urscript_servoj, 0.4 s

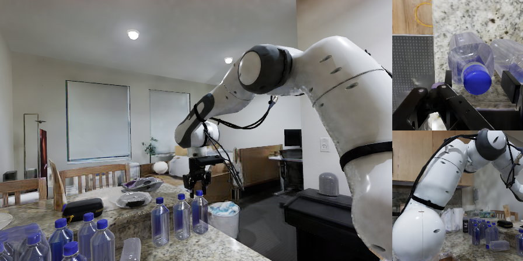R joints -14 26 -4 -97 2 124 -9, 637 -202 162, 0 0 -100, 16 99 0, 63. Camera 37 404 440, 70 -71 1, -71 -70 -3
servoj([-0.2443, 0.4473, -0.0728, -1.6980, 0.0396, 2.1583, -0.1589])
rq_move(72)

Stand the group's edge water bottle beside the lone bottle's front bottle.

servoj([-0.2350, 0.3329, -0.0750, -1.6391, 0.0300, 1.9815, -0.1458])
rq_move(0)
